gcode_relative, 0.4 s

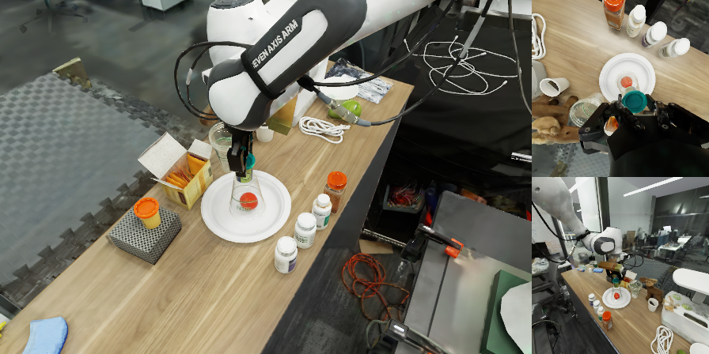R 610 0 159, 0 0 -100, -35 94 0, 51. Camera 295 430 723, 34 -56 -75, -86 -52 0

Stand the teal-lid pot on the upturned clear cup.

G91 G1 X0.2 Y-0.1 Z-3.9 A0.0 B0.0 C0.0 S72.2
